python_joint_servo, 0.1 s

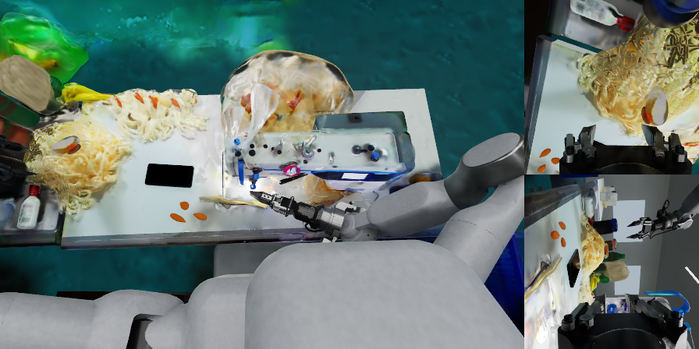R joints -153 -46 53 123 -22 -26 57, 292 45 129, 38 92 -2, 1 2 100, 27. L joints 83 32 -10 -61 113 22 -79, 377 609 210, 11 -32 -94, 94 34 0, 64. Camera 106 29 945, 28 -1 -96, -4 -100 0
right.servo_j([-2.676, -0.808, 0.929, 2.138, -0.386, -0.445, 0.996])
right.gripper.move(0.027)
left.servo_j([1.455, 0.563, -0.181, -1.065, 1.977, 0.380, -1.372])
left.gripper.move(0.064)

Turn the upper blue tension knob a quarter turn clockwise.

right.servo_j([-2.439, -0.806, 0.830, 2.248, -0.397, -0.392, 0.822])
right.gripper.move(0.026)
